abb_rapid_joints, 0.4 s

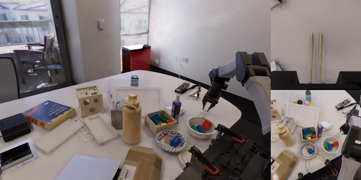R joints -47 154 119 -38 0 34, 384 -370 76, 21 -22 -95, -97 -19 -17, 23. Camera 35 516 625, 66 -60 -45, -66 -75 2
MoveAbsJ [-46.6,154.1,119.5,-37.7,0.2,33.6], vmax, fine, tool0;
g_MoveTo 22.8;

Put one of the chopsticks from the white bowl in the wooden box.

MoveAbsJ [-47.2,154.5,119.9,-37.4,0.3,33.3], vmax, fine, tool0;
g_MoveTo 23.8;
